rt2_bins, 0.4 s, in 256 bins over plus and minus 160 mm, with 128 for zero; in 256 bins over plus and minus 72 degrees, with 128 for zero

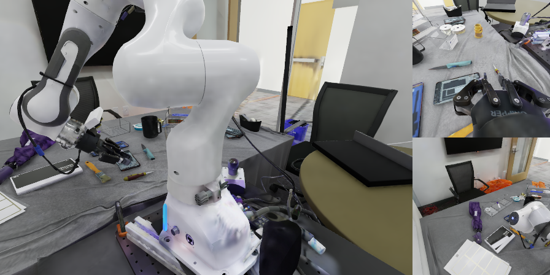R 397 22 63, -25 -73 -63, -94 35 -3, 37. Camera -315 224 433, 72 -58 -38, -63 -78 0

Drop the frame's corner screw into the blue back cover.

0 192 126 127 162 110 68 214
